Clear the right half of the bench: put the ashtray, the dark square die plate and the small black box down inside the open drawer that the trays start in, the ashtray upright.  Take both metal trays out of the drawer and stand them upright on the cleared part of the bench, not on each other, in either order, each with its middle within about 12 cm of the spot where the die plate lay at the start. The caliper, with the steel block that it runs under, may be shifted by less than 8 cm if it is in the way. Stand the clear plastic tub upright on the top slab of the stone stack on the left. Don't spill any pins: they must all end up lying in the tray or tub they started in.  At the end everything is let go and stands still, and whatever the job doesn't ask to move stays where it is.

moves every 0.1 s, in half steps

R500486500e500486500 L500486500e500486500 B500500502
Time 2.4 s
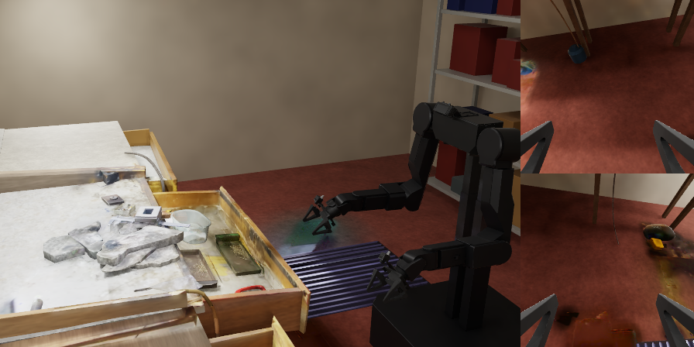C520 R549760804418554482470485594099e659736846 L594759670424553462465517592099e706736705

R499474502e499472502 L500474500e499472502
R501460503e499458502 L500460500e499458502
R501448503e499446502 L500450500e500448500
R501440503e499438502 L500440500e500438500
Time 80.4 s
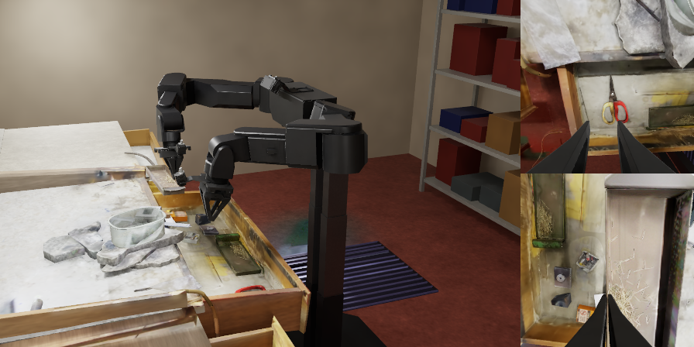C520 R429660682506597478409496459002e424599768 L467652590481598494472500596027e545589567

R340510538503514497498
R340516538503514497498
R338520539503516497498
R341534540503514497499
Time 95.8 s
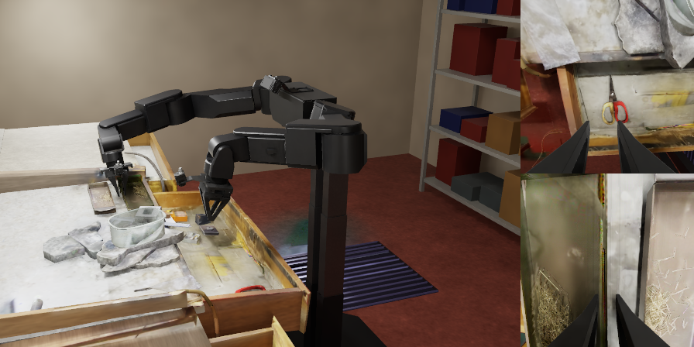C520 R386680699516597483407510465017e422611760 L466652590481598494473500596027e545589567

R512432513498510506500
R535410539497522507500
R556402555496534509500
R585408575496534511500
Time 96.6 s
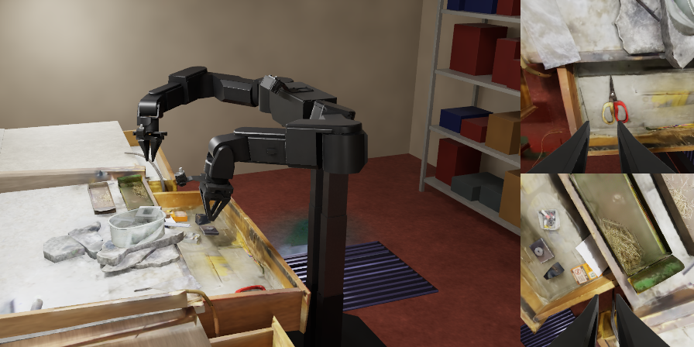C520 R408659724497597476401501516017e441599804 L467652590481598494473500596027e545589567

R556484538
R525488514e520486520
R507488503e509486505
R497488503
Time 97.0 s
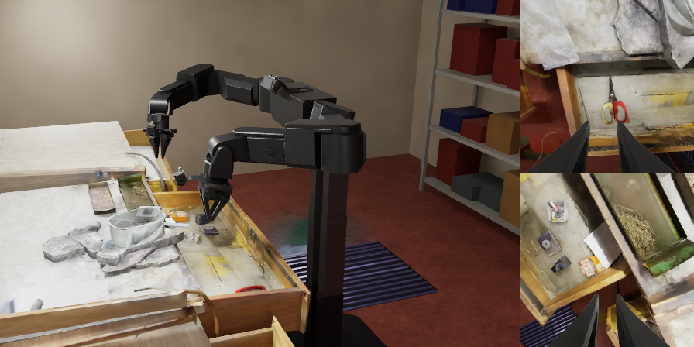C520 R413658728496597475401500516017e446598810 L466652591481598494473500596027e545589567

R496490500
R497490501
R497490501
R499494502
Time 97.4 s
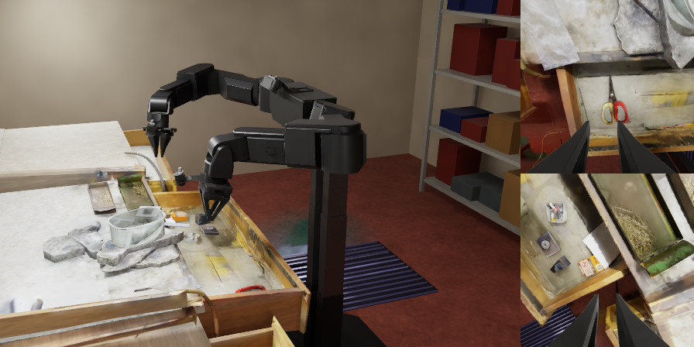C520 R413657728495597475401499516017e446598811 L466652591481598494473500596027e545589567

hold
hold
hold
hold
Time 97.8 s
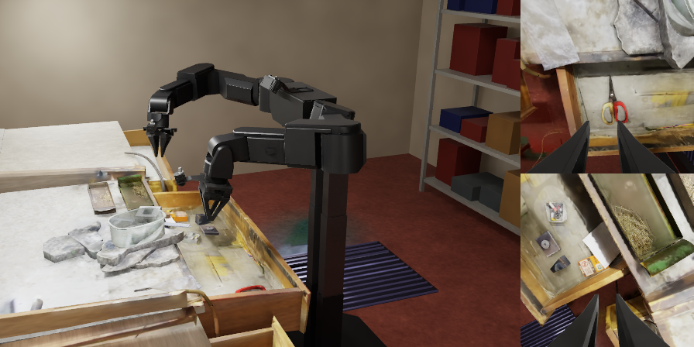C520 R413657728495597475401499516017e446597811 L466652591481598494473500596027e545589567

hold
hold
hold
hold
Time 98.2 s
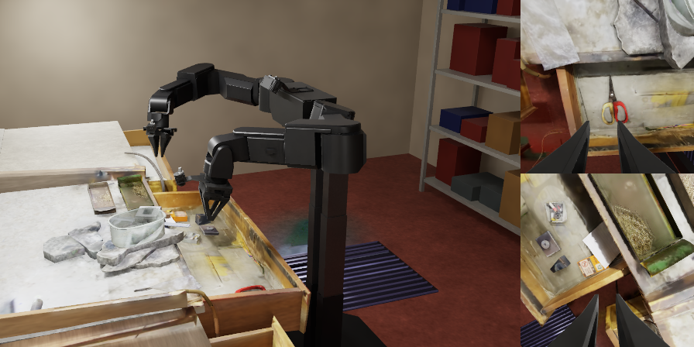C520 R413657728495597475401499516017e446597811 L466652591481598494473500596027e545589567

hold
hold
hold
hold
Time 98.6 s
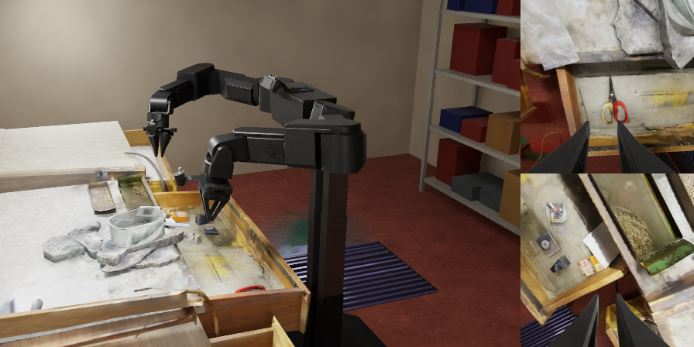C520 R413657728495597475401499516017e446597811 L466652591481598494473500596027e545589567

done
